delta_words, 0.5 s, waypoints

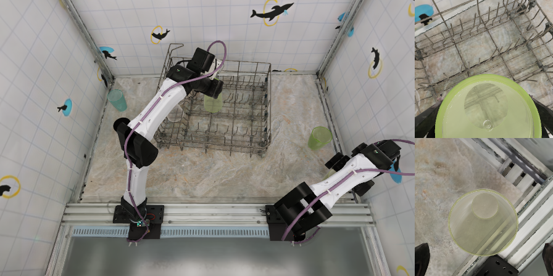R 454 801 276, 18 97 16, 62 2 -79, 95. L -5 692 618, 34 77 54, 84 0 -54, 66. Camera 954, -3 87 49, 100 4 0

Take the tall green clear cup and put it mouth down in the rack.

R right 13 down 40 away 14 tipaway 1 ccw 1 tipright 3 open 1 L right 6 down 45 away 7 tipaway 2 tipright 2 close 41
